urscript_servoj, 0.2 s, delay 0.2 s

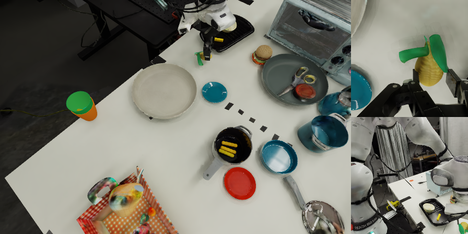R joints 20 28 -41 -140 61 155 -102, 416 -218 51, 9 4 -100, -46 89 -1, 43. Camera 699 -755 654, -29 34 -89, 76 65 0
servoj([0.3437, 0.4926, -0.7149, -2.4377, 1.0638, 2.7067, -1.7739])
rq_move(131)

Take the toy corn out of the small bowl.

servoj([0.3181, 0.5706, -0.6871, -2.3838, 1.0838, 2.6921, -1.7733])
rq_move(248)
